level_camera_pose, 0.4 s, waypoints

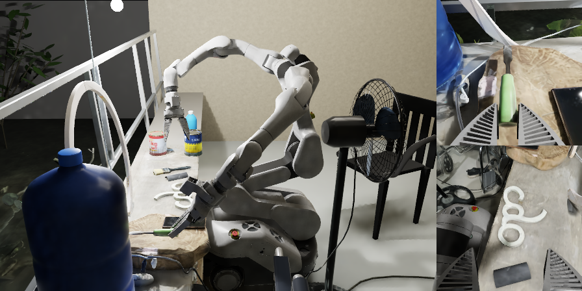R -208 647 1870, 12 87 -48, -97 0 -25, 107. L -157 756 1191, -65 75 6, 9 0 100, 30. Camera 877, 0 34 94, 100 0 0
R448662718512587452403500475107 L461689548435575506509500600030

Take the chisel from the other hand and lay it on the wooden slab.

R448662718512587452403500476108 L460692546434575506509500600000
